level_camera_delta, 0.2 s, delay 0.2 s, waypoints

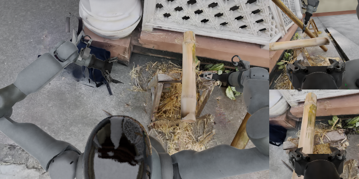R 413 859 431, -24 85 46, 96 29 -3, 96. L -40 799 413, 87 46 -14, -19 6 -98, 97. Camera 1428, 1 92 38, 100 -1 0

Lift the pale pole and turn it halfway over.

R485501503498503499501 L509490504501502500500
